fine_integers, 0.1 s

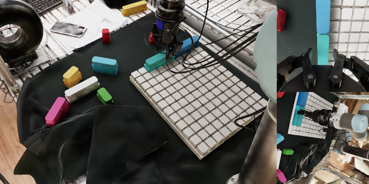R 565 -119 84, -1 0 -100, -100 8 1, 57. Camera 133 387 716, 45 -40 -80, -65 -76 2
56465,-11917,8408,21225,-23088,-125,5650

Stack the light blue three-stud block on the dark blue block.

56478,-11904,10975,21245,-23103,-50,5638
